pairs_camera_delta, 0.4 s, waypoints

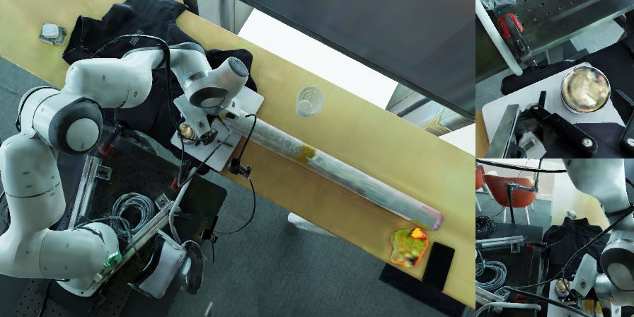R -158 -80 1436, -47 49 74, -60 -79 14, 88. Camera 1480, 1 -13 -99

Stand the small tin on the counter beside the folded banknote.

position x=-9 y=+0 z=+5 rotation rx=+1.6 ry=-0.7 rz=+1.1 grip=+1
